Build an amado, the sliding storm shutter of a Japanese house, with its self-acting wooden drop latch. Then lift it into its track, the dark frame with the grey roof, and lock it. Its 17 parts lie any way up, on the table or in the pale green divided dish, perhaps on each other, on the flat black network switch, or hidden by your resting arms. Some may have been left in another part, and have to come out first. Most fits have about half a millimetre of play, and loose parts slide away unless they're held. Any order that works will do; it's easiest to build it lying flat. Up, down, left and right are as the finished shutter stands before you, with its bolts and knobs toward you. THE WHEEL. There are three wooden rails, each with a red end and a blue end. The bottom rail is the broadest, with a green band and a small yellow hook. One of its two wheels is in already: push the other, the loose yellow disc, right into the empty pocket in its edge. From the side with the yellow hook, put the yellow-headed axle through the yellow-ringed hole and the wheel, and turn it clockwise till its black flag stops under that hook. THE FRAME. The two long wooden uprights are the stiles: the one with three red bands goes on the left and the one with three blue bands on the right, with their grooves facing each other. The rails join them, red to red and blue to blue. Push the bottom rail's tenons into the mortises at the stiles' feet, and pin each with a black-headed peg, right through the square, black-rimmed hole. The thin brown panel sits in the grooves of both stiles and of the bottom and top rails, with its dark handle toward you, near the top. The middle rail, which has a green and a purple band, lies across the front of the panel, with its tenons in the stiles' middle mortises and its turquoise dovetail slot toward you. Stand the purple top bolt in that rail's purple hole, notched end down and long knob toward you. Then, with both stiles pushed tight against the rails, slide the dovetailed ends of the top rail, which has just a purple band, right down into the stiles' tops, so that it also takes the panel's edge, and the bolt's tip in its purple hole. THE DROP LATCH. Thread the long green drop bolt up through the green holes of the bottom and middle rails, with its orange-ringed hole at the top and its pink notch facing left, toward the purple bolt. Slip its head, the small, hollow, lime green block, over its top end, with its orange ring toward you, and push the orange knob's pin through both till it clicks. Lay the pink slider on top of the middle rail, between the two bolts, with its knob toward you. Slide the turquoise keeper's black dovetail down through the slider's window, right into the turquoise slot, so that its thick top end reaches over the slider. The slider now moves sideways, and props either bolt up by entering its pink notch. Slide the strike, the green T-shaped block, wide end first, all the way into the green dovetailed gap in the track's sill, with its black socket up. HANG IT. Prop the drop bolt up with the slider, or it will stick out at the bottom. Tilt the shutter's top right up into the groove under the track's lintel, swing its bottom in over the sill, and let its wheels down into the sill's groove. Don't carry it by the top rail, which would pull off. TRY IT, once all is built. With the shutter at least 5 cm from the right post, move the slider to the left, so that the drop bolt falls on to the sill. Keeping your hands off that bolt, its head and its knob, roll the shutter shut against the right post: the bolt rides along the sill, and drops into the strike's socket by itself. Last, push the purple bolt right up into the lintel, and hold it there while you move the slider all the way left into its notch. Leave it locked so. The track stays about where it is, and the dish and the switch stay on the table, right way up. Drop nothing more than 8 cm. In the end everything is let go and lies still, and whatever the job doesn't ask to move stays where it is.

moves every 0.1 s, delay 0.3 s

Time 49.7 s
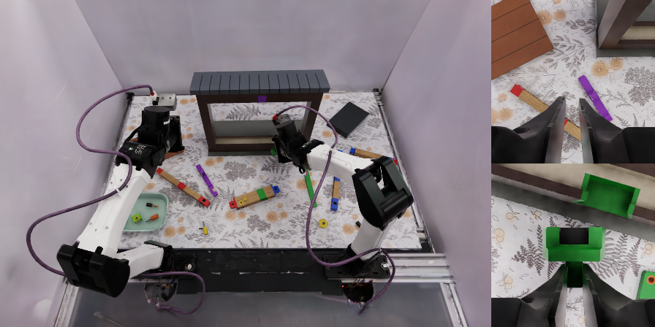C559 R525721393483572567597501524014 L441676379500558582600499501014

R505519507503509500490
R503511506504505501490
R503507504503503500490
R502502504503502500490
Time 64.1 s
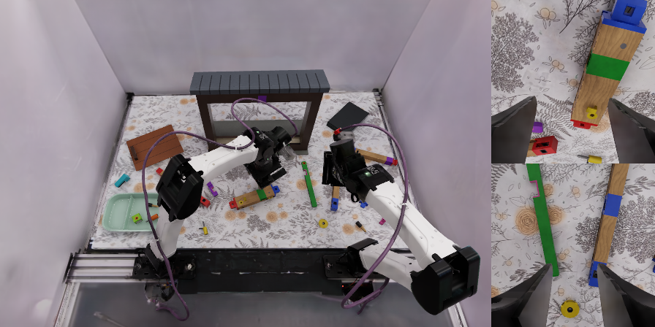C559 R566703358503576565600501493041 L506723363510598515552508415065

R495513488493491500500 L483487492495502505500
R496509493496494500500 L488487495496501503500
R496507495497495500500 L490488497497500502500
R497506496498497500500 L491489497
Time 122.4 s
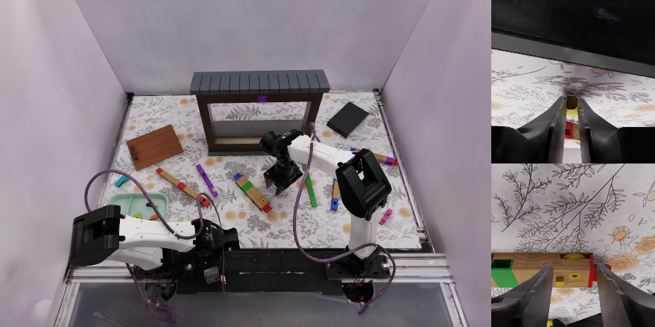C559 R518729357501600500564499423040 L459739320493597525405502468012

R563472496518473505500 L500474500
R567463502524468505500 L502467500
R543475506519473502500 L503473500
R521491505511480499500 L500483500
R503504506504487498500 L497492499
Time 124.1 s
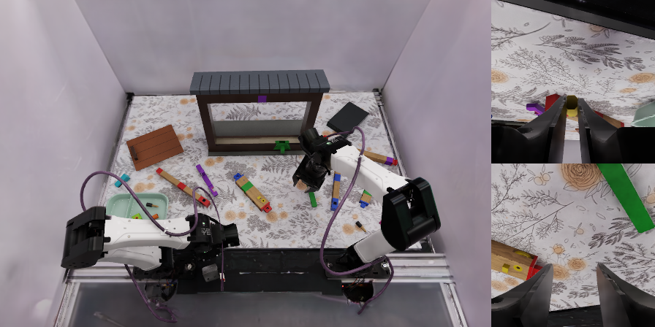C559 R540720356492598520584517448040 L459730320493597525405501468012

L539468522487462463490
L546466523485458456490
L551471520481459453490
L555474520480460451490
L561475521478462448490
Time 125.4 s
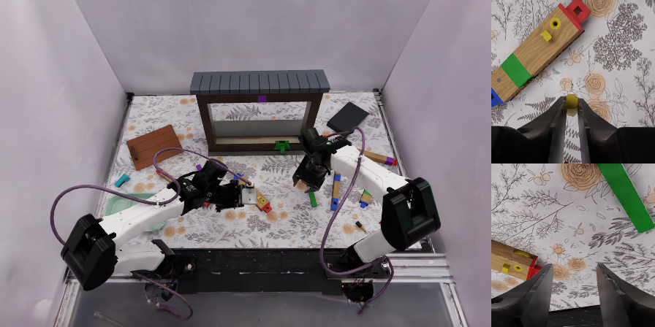C559 R540720356492598520584518448040 L492718341572567515503519402012

L536491517498497467490
L524486510502499475490
L515478507505500481490
L510471505507501484490
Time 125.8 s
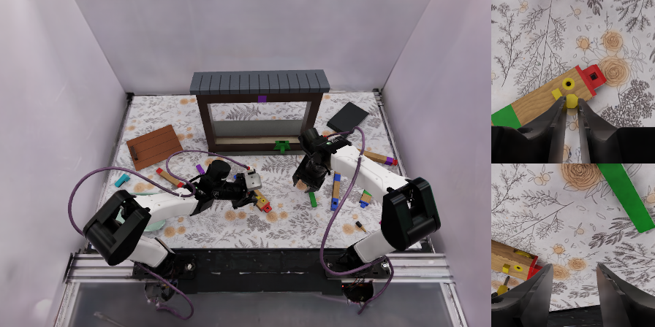C559 R540720357492598520584518448040 L505723347588545517518501402012

L507475503506501488490
L504482500505501491490
L502486499504501493490
L501488499503501494490
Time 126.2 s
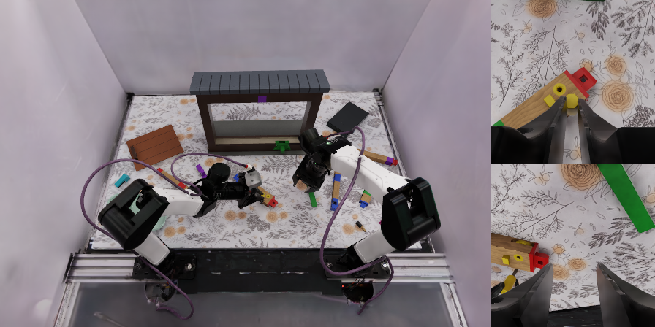C559 R540720356492598520584517448040 L510722349593534518520498402012

L502488500503501495490
L502489502503500496490
L502491502503500497490
L501496501
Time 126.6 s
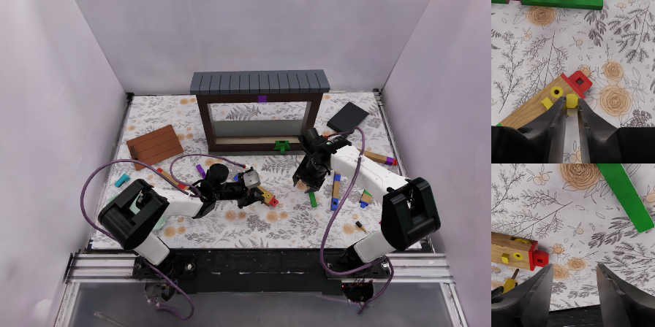C559 R541720356492598520584517448040 L510721349594530517519497402012

hold
L499503500
L499503500
L499503500
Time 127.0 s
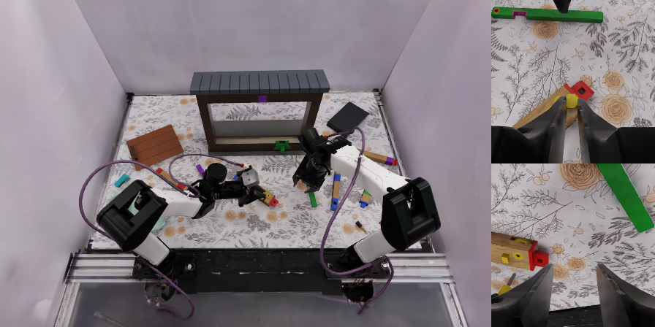C559 R541720356492598520584517448040 L510718350595525518519500402012

L499503500
L499503500
L499503500
L499502500
L499502500
L499502500
L499502500
L499502500
L500502500
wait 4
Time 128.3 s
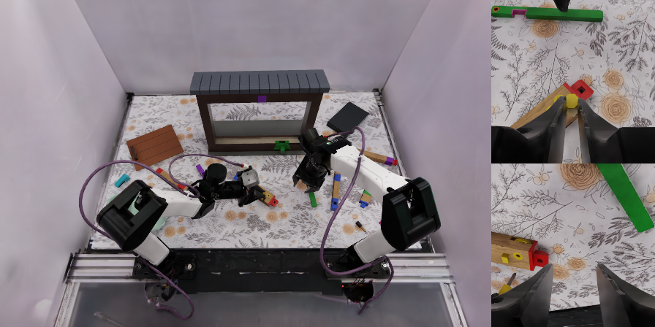C559 R541720356492598520584517448040 L510718349595526518519500402012

hold
L500501501
L500503501
L500505501
L500506501
L500505501
L500502501
L501499502502500498490
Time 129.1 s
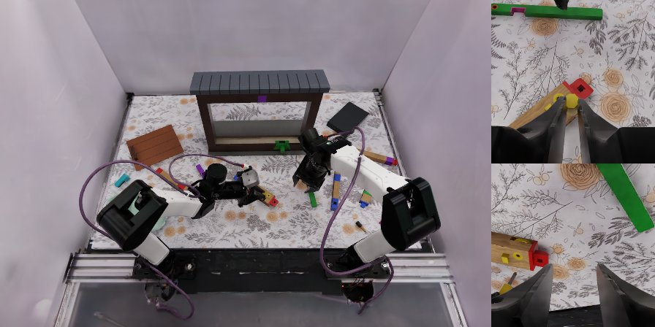C559 R541720356492598520584517448040 L510719349595527518519499402012

L501499502502500498490
L501499502
hold
L500498501
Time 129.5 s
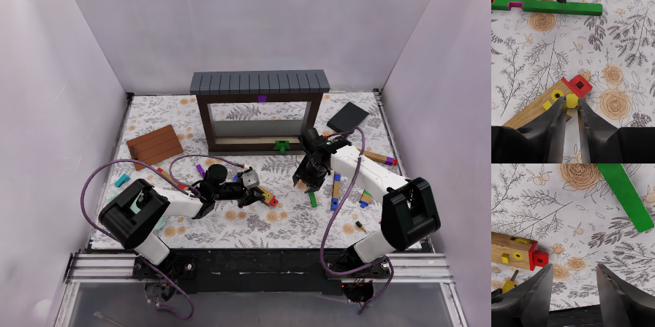C559 R541720356492598520584517448040 L510720349595527518519498402012

hold
hold
hold
hold
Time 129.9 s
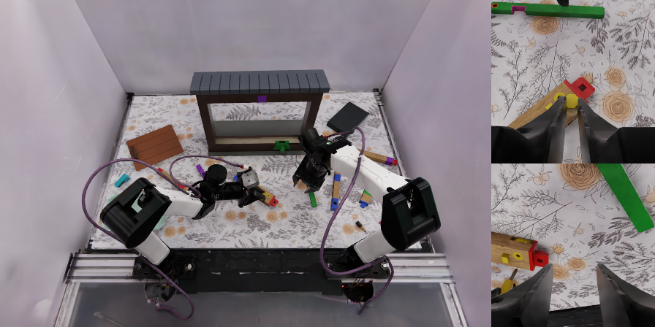C559 R541720356492598520584517448040 L510720350595526518519500402012

hold
L500502498
L500503498
L500503498
L501502499
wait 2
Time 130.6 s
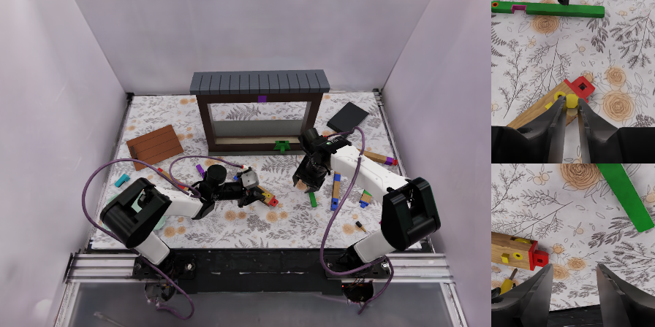C559 R541720356492598520584517448040 L510720350595526518519499402012

hold
hold
hold
hold
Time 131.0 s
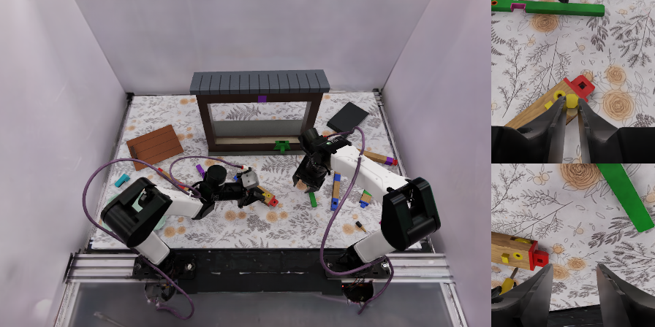C559 R541720356492598520584517448040 L510720350595526518519499402012

hold
hold
L501501499
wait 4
L500502499
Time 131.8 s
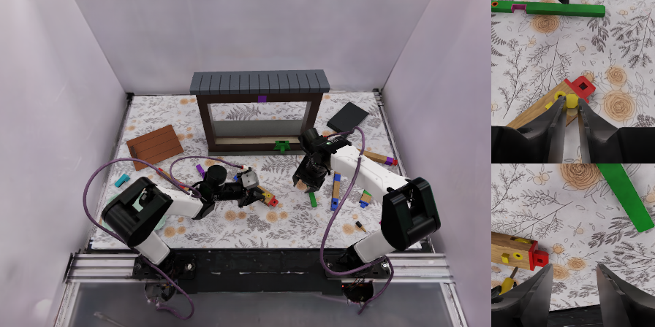C559 R541720356492598520584517448040 L510720350595526518519500402012

L501503498
L501503499
L500503498
L500503498
L500503498
L500503498
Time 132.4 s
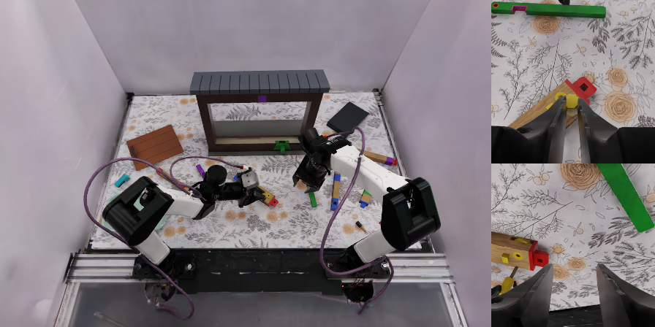C559 R541720356492598520584517448040 L510720350595525519519500402012

L500503498
L499503498
L499503498
L499503499
L499503499
L499503499
L499503499
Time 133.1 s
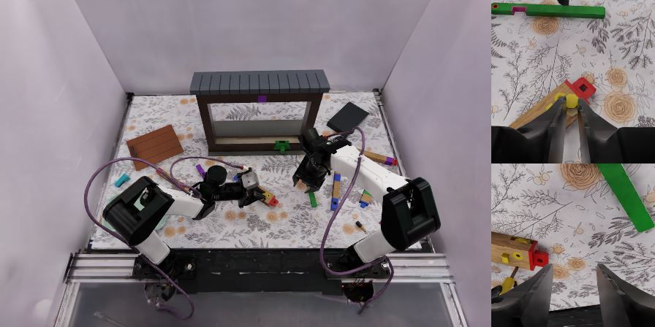C559 R541720356492598520584517448040 L510720350595525518519500402012

L499503499
L499503499
L499503499
L499502499
L499502499
L499503499
L499502499
L499502499
L499502499
L499502499
L499502499
L499502499
L499502499
L499501499
L499499500
L499498500
L499496500
L500497501
L500497502
L501497502
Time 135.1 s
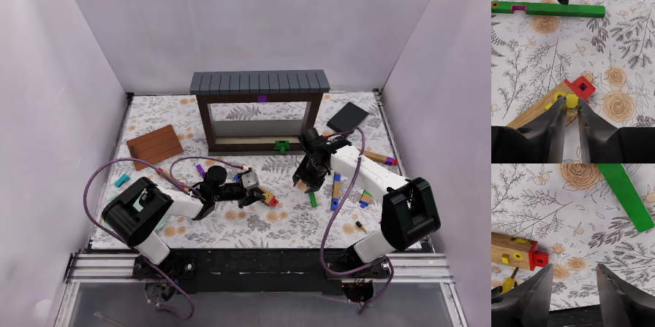C559 R541720356492598520584517448040 L510720349595525519519500402012

L501496503
L501496503
L501497502
L501496503
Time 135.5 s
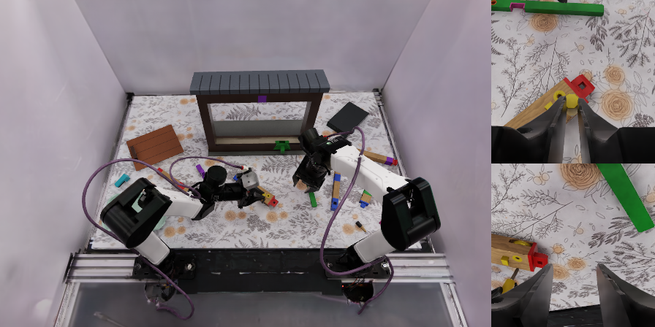C559 R541720356492598520584517448040 L510720349595526518519499402012

L501496503
L501496503
L502497501
L502497501
L501497501
